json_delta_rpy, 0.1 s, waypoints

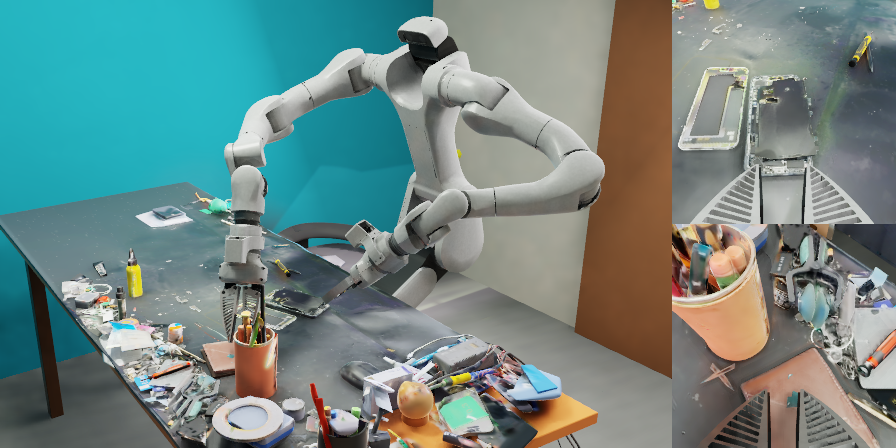R 464 161 63, 32 39 -86, 76 -65 -1, 23. L 176 93 57, 28 -66 -70, -92 -38 -1, 36. Base. Camera 1061 1447 830, -52 -78 -34, -83 55 0

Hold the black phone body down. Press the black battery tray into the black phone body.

{"right": {"position": {"x": -35.7, "y": -25.1, "z": 16.1}, "rotation": {"roll": 0.3, "pitch": 0.6, "yaw": 8.3}, "grip": 0.20}, "left": {"position": {"x": -0.6, "y": -0.3, "z": -0.9}, "rotation": {"roll": 0.1, "pitch": 0.2, "yaw": -0.1}}}
